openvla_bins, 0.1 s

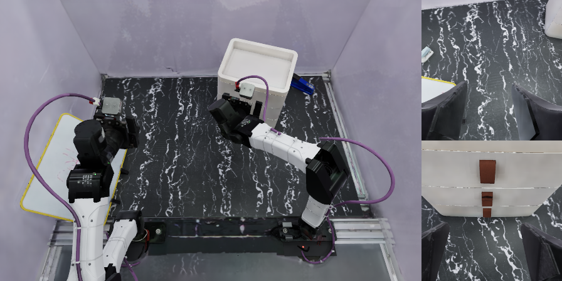R 120 -114 951, 34 -61 71, 94 28 -21, 84. L -250 -44 780, 13 -66 74, 99 12 -7, 54. Camera 975, -1 -50 -87

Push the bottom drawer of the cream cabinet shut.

128 128 127 128 128 128 235 128 128 128 128 128 128 152
